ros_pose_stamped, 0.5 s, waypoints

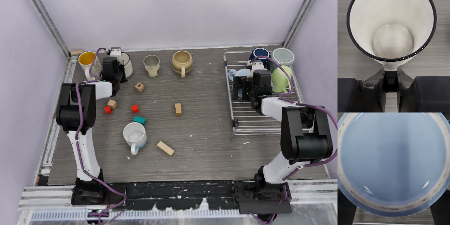R 411 -301 79, 80 0 -60, 1 -100 1, 89. L 552 260 60, 87 1 -50, 1 -100 0, 13. Camera -178 0 942, 50 3 -87, -1 -100 -5
right_pose: {position: {x: 0.4112, y: -0.3012, z: 0.0789}, orientation: {x: 0.894, y: 0.007, z: 0.447, w: 0.001}}
right_gripper: {position: 0.0892}
left_pose: {position: {x: 0.5516, y: 0.2605, z: 0.0595}, orientation: {x: -0.865, y: -0.006, z: -0.502, w: 0.004}}
left_gripper: {position: 0.0128}

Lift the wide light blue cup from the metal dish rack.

right_pose: {position: {x: 0.4296, y: -0.3007, z: 0.0804}, orientation: {x: 0.887, y: 0.006, z: 0.461, w: 0.001}}
left_pose: {position: {x: 0.5493, y: 0.2604, z: 0.0540}, orientation: {x: -0.868, y: -0.005, z: -0.497, w: 0.005}}
left_gripper: {position: 0.0000}
